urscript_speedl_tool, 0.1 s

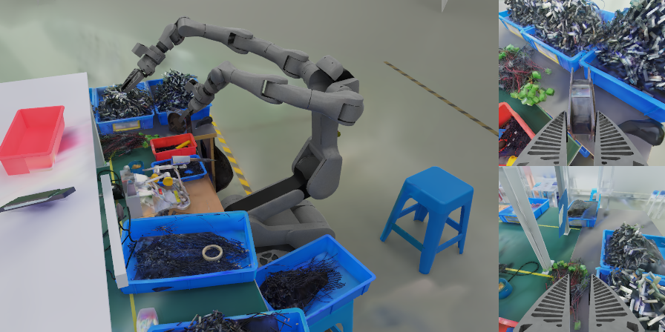R -573 850 1881, -67 64 -38, -50 0 87, 34. L -312 1006 1883, -54 77 35, 54 0 84, 51. Camera 1111, 0 56 83, 100 0 0

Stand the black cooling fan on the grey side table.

speedl(in_tool([0.000, 0.000, 0.000, 0.00, 0.00, 0.00]), a=5) # right
rq_move(184) # right
speedl(in_tool([-0.009, -0.002, 0.012, 0.00, 0.00, 0.00]), a=5) # left
rq_move(234) # left
